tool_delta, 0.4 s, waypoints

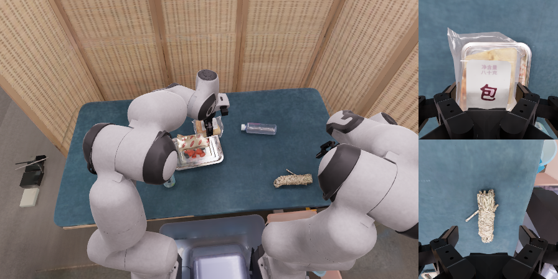R 461 978 490, -34 94 -3, 10 0 -99, 85. L -22 964 686, -2 100 2, 21 2 -98, 75. Camera 1130, -1 84 54, 100 1 0

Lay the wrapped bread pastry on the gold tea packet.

R500500500500500500501 L426512507497502498499
